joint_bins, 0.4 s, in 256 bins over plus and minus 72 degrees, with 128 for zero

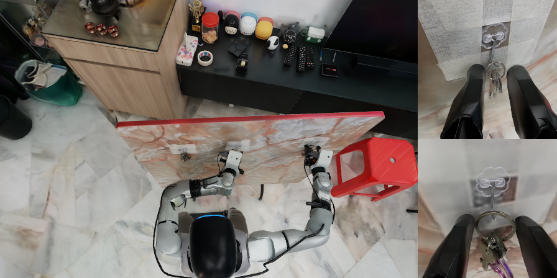R joints -21 -85 41 31 98 -7 17, 348 -423 467, 91 -11 -39, -12 -99 -1, 33. L joints -71 11 -67 1 -92 20 70, 349 -111 462, 82 -32 -48, -36 -93 0, 17. Camera 53 17 1440, 35 -2 -94, -5 -100 0

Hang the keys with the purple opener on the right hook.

128 128 128 128 128 128 128 150 128 128 128 128 128 128 128 95
